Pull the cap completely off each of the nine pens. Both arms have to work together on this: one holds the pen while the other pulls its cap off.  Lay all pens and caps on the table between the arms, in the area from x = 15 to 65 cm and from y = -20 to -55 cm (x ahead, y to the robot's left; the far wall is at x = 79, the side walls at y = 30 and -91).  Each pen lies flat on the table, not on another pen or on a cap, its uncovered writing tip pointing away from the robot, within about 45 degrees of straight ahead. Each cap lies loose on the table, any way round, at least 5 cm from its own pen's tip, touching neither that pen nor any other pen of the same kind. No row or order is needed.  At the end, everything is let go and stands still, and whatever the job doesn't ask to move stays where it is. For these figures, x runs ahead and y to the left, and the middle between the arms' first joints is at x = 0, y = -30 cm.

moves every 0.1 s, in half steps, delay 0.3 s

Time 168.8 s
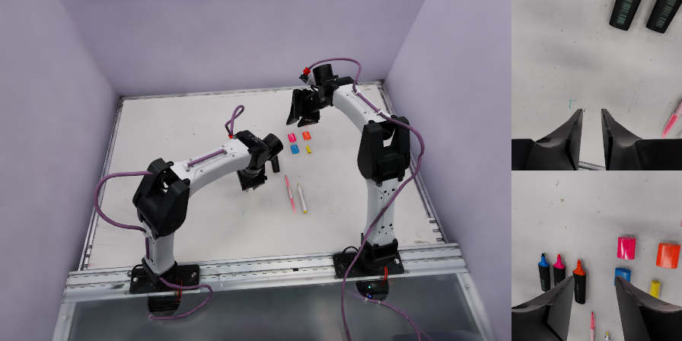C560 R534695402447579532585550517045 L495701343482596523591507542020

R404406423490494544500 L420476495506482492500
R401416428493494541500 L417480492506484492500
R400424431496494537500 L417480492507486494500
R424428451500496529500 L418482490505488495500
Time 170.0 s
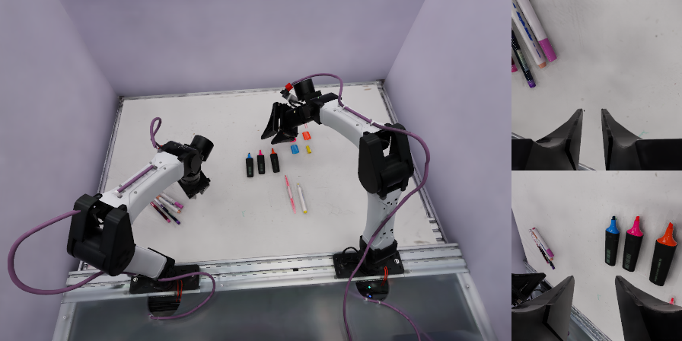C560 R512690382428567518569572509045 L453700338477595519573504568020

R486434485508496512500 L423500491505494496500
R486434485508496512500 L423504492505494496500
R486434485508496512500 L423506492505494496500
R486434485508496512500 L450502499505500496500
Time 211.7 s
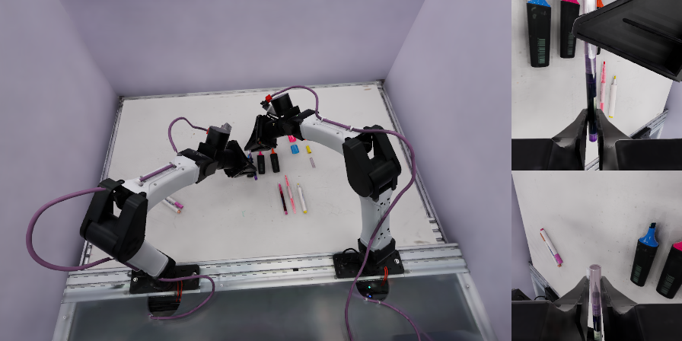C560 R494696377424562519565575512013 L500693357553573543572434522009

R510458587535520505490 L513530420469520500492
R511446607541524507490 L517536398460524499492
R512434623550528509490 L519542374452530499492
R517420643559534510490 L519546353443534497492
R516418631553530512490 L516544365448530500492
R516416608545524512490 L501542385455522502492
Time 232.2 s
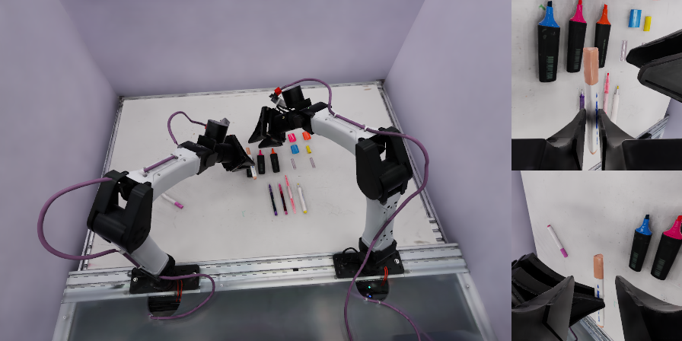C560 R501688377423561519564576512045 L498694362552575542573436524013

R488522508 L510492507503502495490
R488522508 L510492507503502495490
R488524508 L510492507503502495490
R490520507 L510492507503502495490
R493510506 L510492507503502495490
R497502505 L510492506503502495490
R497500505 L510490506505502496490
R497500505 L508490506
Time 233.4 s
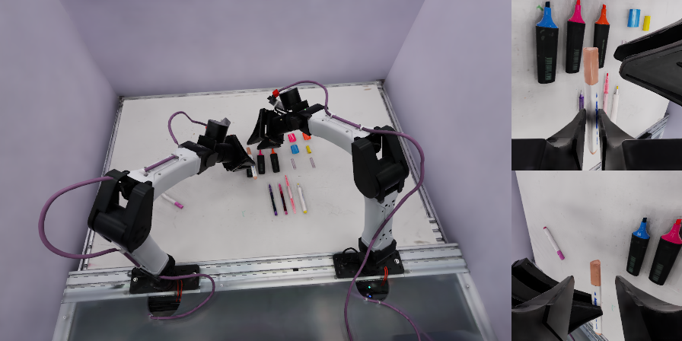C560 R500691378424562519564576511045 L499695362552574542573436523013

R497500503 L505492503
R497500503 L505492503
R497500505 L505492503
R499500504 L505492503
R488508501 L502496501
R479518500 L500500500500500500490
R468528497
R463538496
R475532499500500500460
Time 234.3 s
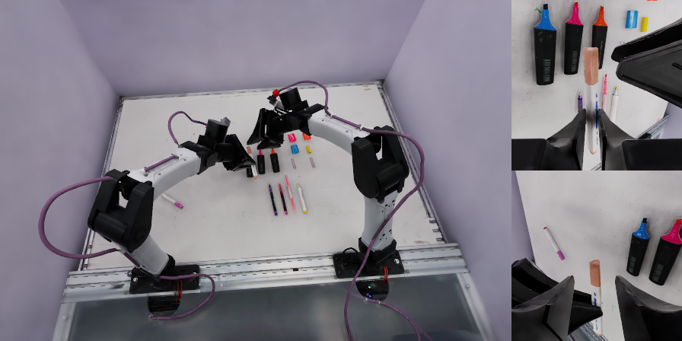C560 R499691378424562519564576511045 L499694363553574543573435522013

R487518504502502499460
R496506507502502501467
R498500509504502501489
R498500509504502501489
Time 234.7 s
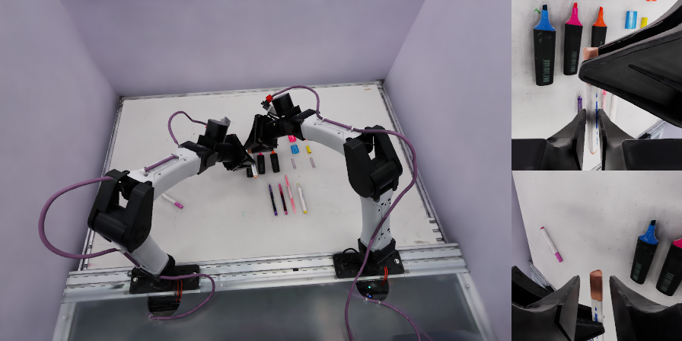C560 R495696376424562518565575512022 L499694363553573543573435522013

R498500507502502501489
R499492527511506501490 L504508478492504500490
R500484546518510503490 L510516460484510500490
R502472568526516505490 L512524439475514499490
R504462588535520507490 L516530415466520499490
R505450609544526508490 L518536393458524497490
R507436629553530510490 L522542371449530498490
R512422648560534512490 L524546348441534496490
R510422632554530514490 L519544362446530499490
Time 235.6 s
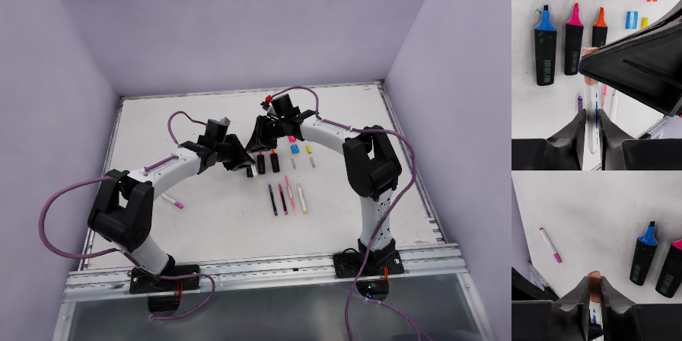C560 R495696376424562518565575512012 L499694363553574543573435522013

R512422609545524512490 L510526393458522499490
R498438598531516508490 L507512428475512499490
R488448605523510508490 L508508431484508500490
R513464575516506498490 L517508443494506516490
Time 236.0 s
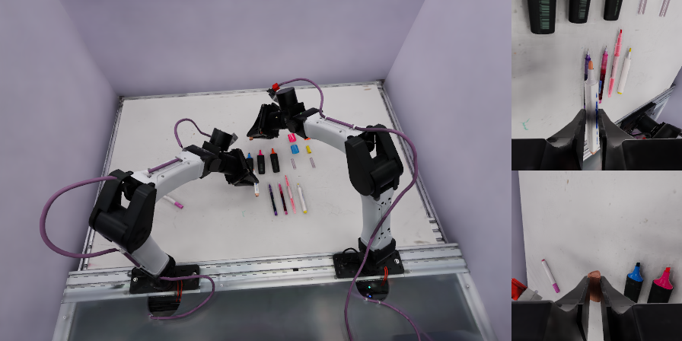C560 R497693391427555539565574518012 L501699347558579519575439527013

R546490531506504486490 L525498458502502531490
R579508486499502473490 L527500484512498542490
R590508466497500468490 L520504511518492549490
R592500451499498467490 L507522525519488553490
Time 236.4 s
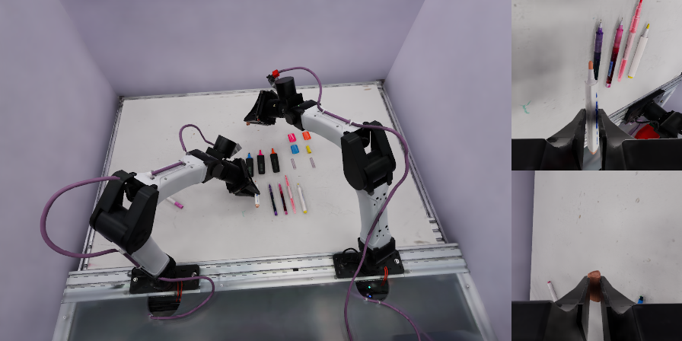C560 R495688402427549547564574522012 L503702338556583509578444527013

R592488449501498466490 L494546522517486560490
R592490449501496466490 L485554514515488562490
R594498449501496466490 L483548513517488562490
R595508446499496465490 L482540516521490561490
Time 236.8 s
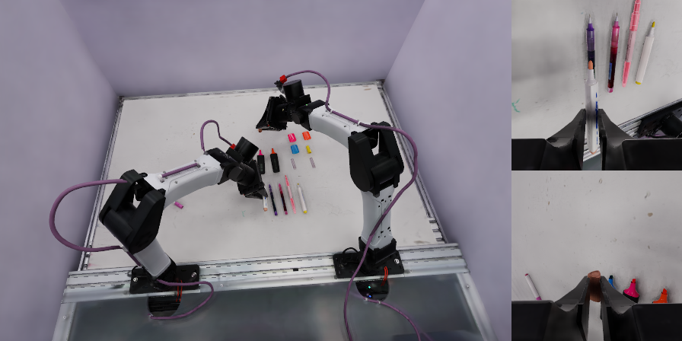C560 R506693397435561544574565518012 L508703337539591515589458521013

R596514444496496464490 L480538516523490560490
R595512444496496464490 L479534514518490549490
R593512445496496464490 L479528512514490536490
R595514444496496464490 L479518512511490524490
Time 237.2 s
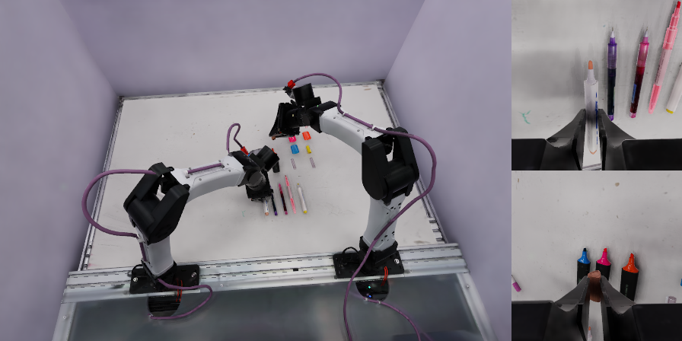C560 R518694389443571542582555518012 L509712337514597521597482519013

R595516444496494464490 L483510513511490516490
R595520444494494464490 L491506511510492512490
R594522443494494464490 L494508508507494510490
R593524445492494465490 L495510505507496510490
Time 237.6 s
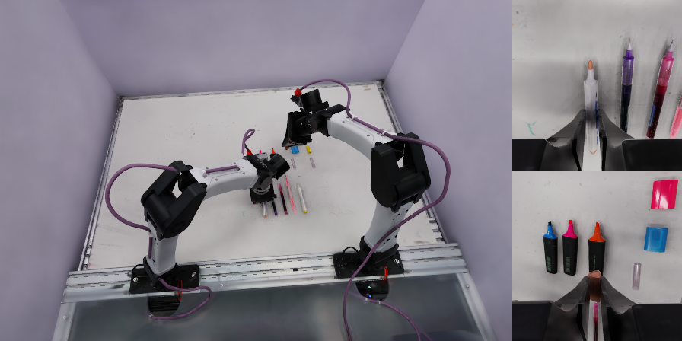C560 R529698381454580538589542518012 L507718338498597525598496520013

R590526444492494465490 L495512505507496510490
R587532447493494469490 L495514505505496511490
R587536447496494470490 L495516505505494509490
R566522463498496478490 L495514505505494509490
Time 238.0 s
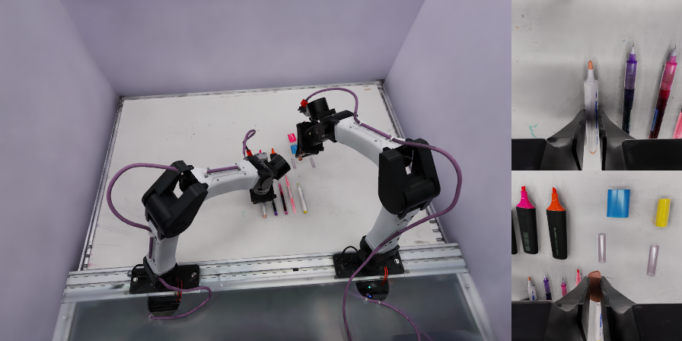C560 R541702373466588533594530519012 L507719338497596527598498520013

R555522474502496485490 L495514504505494509490
R542522486504498493490 L495514504503494510490
R541528484505498495490 L493514504502494508490
R532514495507498496490 L495514504502494508490
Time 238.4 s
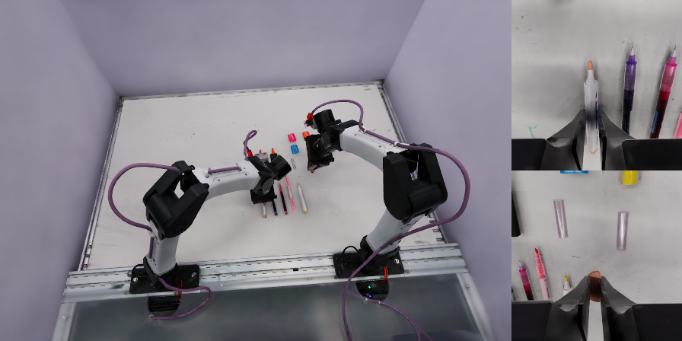C560 R550709365476593528596519519012 L507719339496596528598498520013

R519508507510498499490 L493514504502496508490
R512504513511498501490 L493514504502496508490
R512508513510498499490 L493514504502496508490
R511510509508498500490 L493514504502496508490
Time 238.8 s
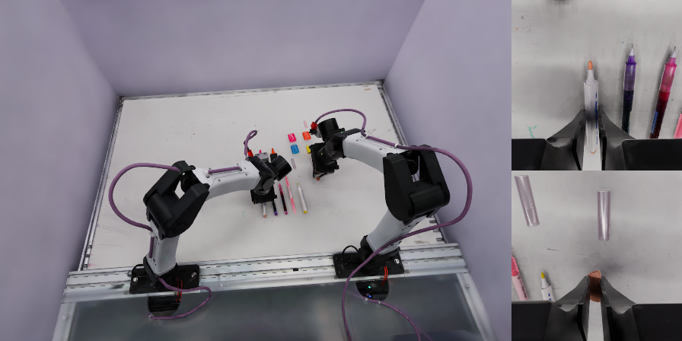C560 R555715361478594525597517519012 L507719339495596528598499520013

R510510507506498498490 L493514504502496508490
R510512506 L492514502502496508490
R510514506 L494514502502496508490
R511518503 L492514502502496508490
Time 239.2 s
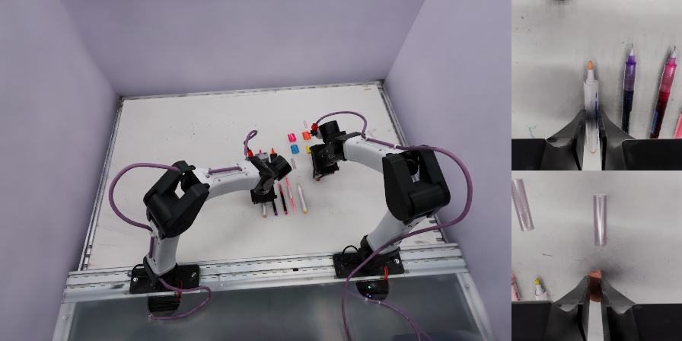C560 R556717362477593528596517520012 L507719339495596528598499520013

R511516503 L493514504502496508490
R513512503 L495514504502496508490
R513510501 L492514502502496508490
R513510501 L492512502502496508490
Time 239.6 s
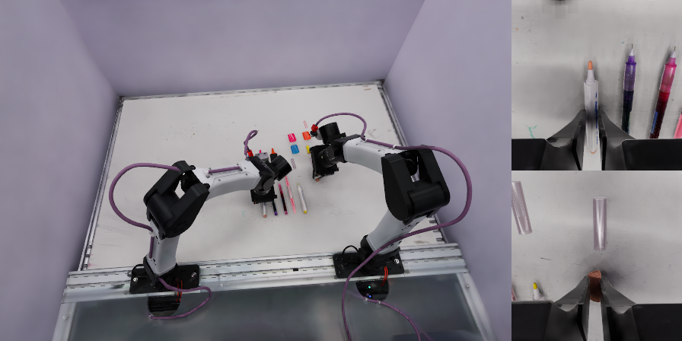C560 R556718362477593530596518520012 L507719339495596528598499520013

R512510499 L492514502502496508490
R512510499 L492514502502496508490
R512510499 L492514502502496508490
R512510499 L492514502502496508490
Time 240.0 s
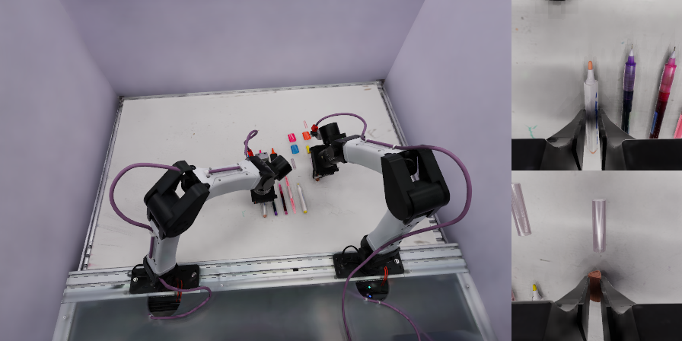C560 R556719363477592530596518520012 L507719339495596528598499520013

R508502500 L494504502502496508490
R504496499 L496496501502496508490
R503492497499500496519 L496492501502496508520
R503488497499500496519 L496488501504496507520
R503468497499500496517 L496468501504496505518
R510452497498502494500 L496450501504496505500
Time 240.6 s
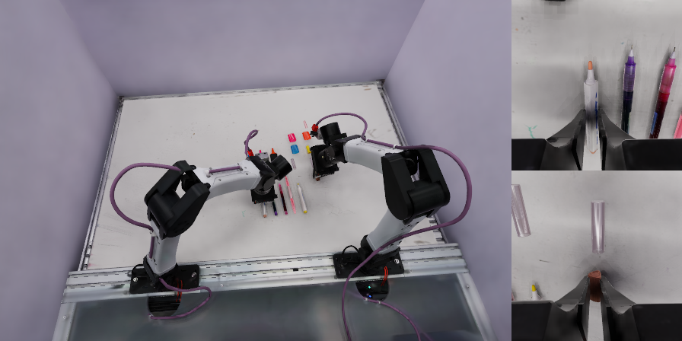C560 R556719363476592530596518521012 L507719339495596528598499521013

R510424497498502494500 L499422502503496503500
R505394503 L498400501505496503500
R487378506503500510517 L473400499502490499500
R475378499502500520517 L447404496499482496500
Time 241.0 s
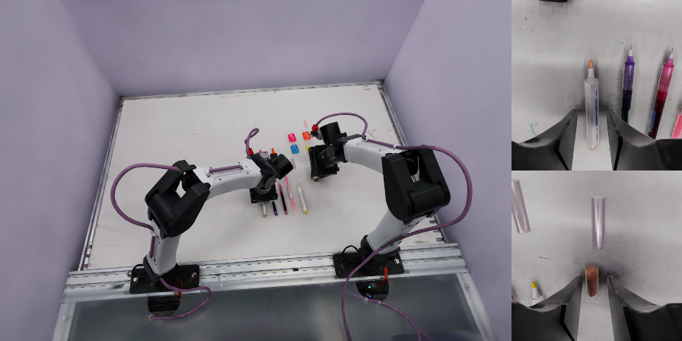C560 R556718362477593528596518520029 L507717339494596528598501521031

R458396485495500528512 L420418497496474493500
R443408474491500536500 L404434500493470491500
R428414472490502540500 L395458494490468493500
R420410475491502542500 L396474485486470494500
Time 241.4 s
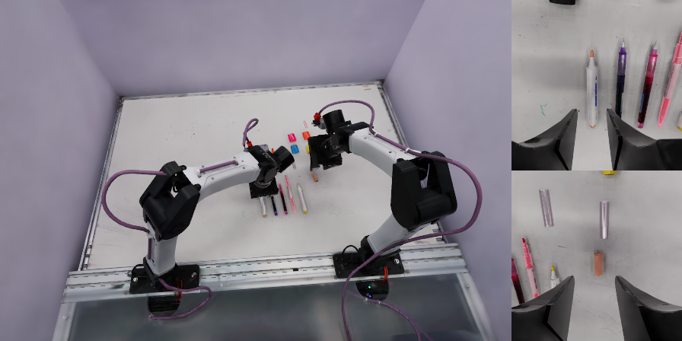C560 R555705364474592530596520521045 L506707340494596527597499524031

R412408475492502544500 L402480484486472494500
R404408475494500545500 L404480485487472491500
R401410474493502548500 L406480485487472491500
R401410474493502548500 L406480485487472491500
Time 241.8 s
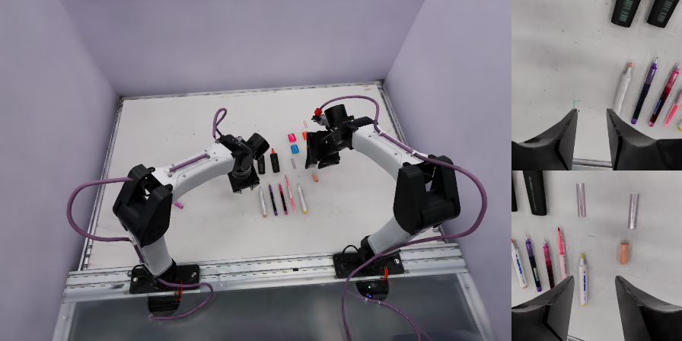C560 R548698361462589526592534519045 L492701342494597523592496539031

R398410479495502549500 L408484484488474493500
R394408484497502549500 L408488482486476494500
R392410485499500550500 L407492480486478494500
R392414485499500550500 L407492480486478494500
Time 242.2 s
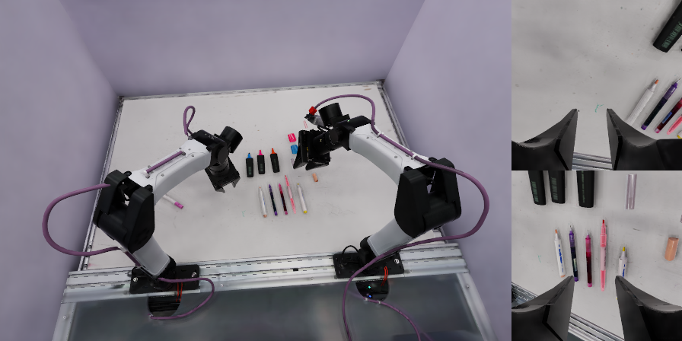C560 R537693357448583521585550515045 L478699344496598517584494554031

R393426482498500546500 L409494480486480494500
R397440479497500542500 L411494479486480494500
R424454480498500532500 L413496479486480494500
R451460487498500523500 L414498476486480494500
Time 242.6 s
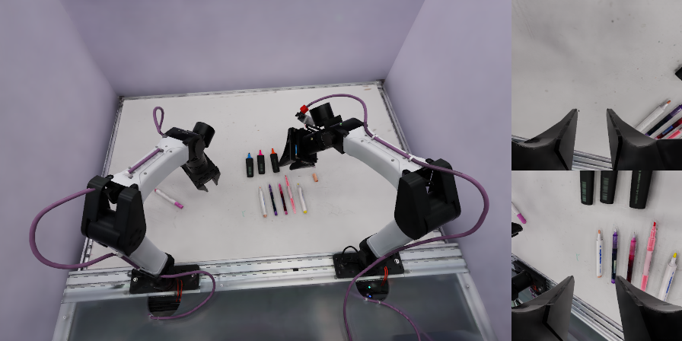C560 R524687356435573520576564513045 L464699345497599511574495567031

R472462495500500516500 L416500476484480496500
R480466495501500512500 L418504475484480496500
R483468492501498510500 L418510475482480497500
R485470492501498510500 L419516477482480495500
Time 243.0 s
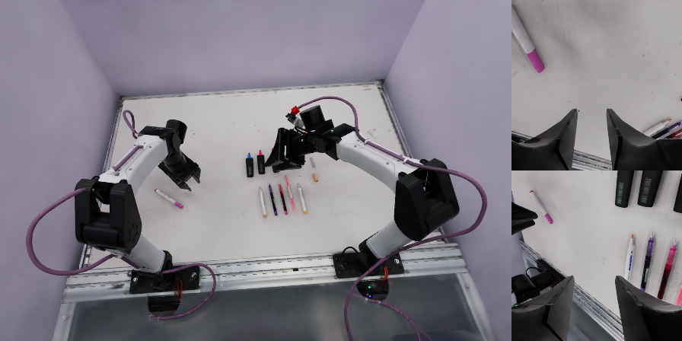C560 R514685354427566520568572512045 L449700346499600506563496577031

R485470490501498510500 L448514477484488496500
R485470490501498510500 L455514481486494496500
R487472489501496510500 L462510484491498496500
R487472489500496508500 L459512487491498496500
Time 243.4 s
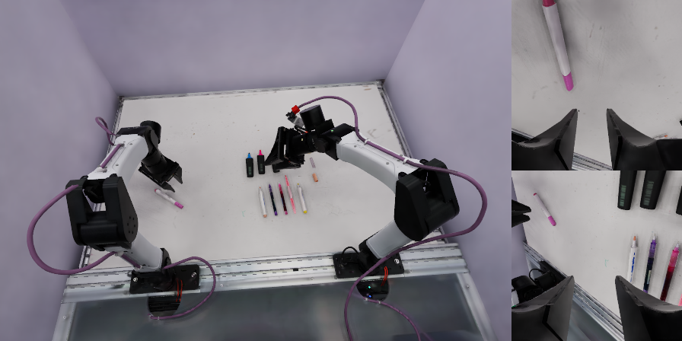C560 R514685354427565520568573511045 L435701346500600501551499586031

R487472489500496508500 L466508489493498498500
R487472489500496508500 L477510492
R487472489500496508500 L484510496
R487472489500496508500 L484514496
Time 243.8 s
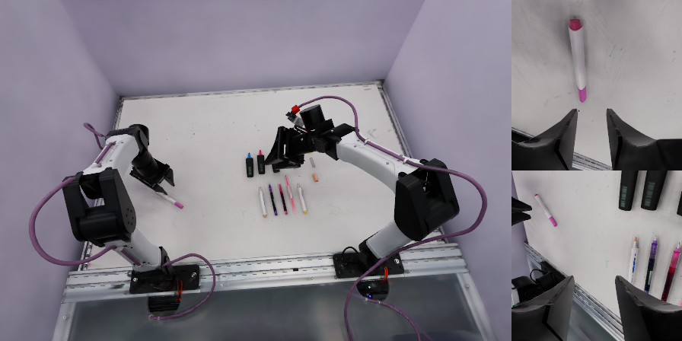C560 R514684355427565521568573511045 L429704345502600497548502588031

R487472489500496508500 L486516494
R487474489500496508500 L487518489
R490474493502498508500 L488518487
R493478496504498505500 L489520484
